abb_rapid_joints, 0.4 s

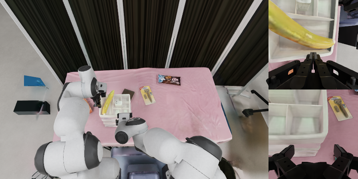R joints -15 -16 68 -152 -54 159 58, 333 94 167, 62 -4 -79, 0 -100 5, 85. L joints 1 -13 5 -137 -2 112 50, 405 285 246, -20 -6 -98, -98 -1 20, 2. Camera -99 26 1244, 53 1 -85, -1 -100 -2
T_ROB_R: MoveAbsJ [-15.0,-16.0,68.2,-152.2,-53.9,159.1,58.1], vmax, fine, tool0;
T_ROB_R: g_MoveTo 84.9;
T_ROB_L: MoveAbsJ [1.2,-12.9,4.6,-137.3,-1.5,112.4,50.4], vmax, fine, tool0;
T_ROB_L: g_MoveTo 1.6;

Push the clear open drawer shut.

T_ROB_R: MoveAbsJ [-16.8,-13.6,69.0,-150.3,-56.0,160.1,59.5], vmax, fine, tool0;
T_ROB_R: g_MoveTo 85.0;
T_ROB_L: MoveAbsJ [1.1,-12.1,4.7,-137.6,-1.8,112.9,50.8], vmax, fine, tool0;
T_ROB_L: g_MoveTo 0.5;
